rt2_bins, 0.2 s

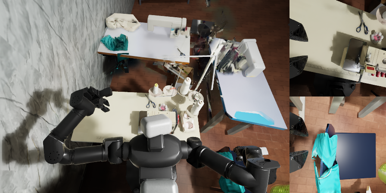R -4 -631 198, 0 -24 -97, -100 0 0, 30. L 307 316 433, 5 -30 -95, -99 -17 1, 29. Camera -128 49 1408, 47 0 -88, -2 -100 -1

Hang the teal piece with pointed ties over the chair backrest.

0 116 120 156 146 143 136 172 128 128 128 128 128 128 171
